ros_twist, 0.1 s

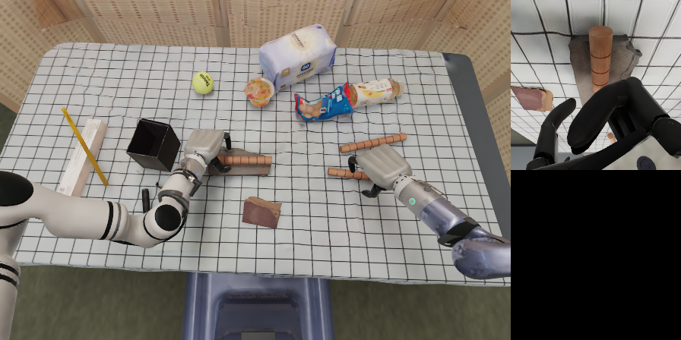R 368 -252 87, -9 25 -96, 93 36 1, 52, tips -9 84 128, -20 129 146, -22 77 84, -37 81 73, -51 82 59. L 440 87 65, -1 -54 -84, 100 -1 0, 53, tips -2 83 132, 15 130 149, 16 79 82, 31 83 70, 47 86 60. Camera 142 7 739, 36 1 -93, 1 -100 -1

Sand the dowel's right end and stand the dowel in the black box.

right_twist: {linear: {x: 0.000, y: 0.000, z: 0.000}, angular: {x: 0.00, y: 0.00, z: 0.00}}
right_gripper: {position: 0.050}
right_thumb: {thumb_x: 0.000, thumb_y: 0.000, thumb_z: 0.000}
right_index: {index_x: 0.000, index_y: 0.000, index_z: 0.000}
right_middle: {middle_x: 0.000, middle_y: 0.000, middle_z: 0.000}
right_ring: {ring_x: 0.000, ring_y: 0.000, ring_z: 0.000}
right_little: {little_x: 0.000, little_y: 0.000, little_z: 0.000}
left_twist: {linear: {x: 0.017, y: -0.019, z: 0.000}, angular: {x: -0.05, y: 0.03, z: 0.12}}
left_gripper: {position: 0.050}
left_thumb: {thumb_x: 0.000, thumb_y: 0.000, thumb_z: 0.000}
left_index: {index_x: 0.000, index_y: 0.000, index_z: 0.000}
left_middle: {middle_x: 0.000, middle_y: 0.000, middle_z: 0.000}
left_ring: {ring_x: 0.000, ring_y: 0.000, ring_z: 0.000}
left_little: {little_x: 0.000, little_y: 0.000, little_z: 0.000}
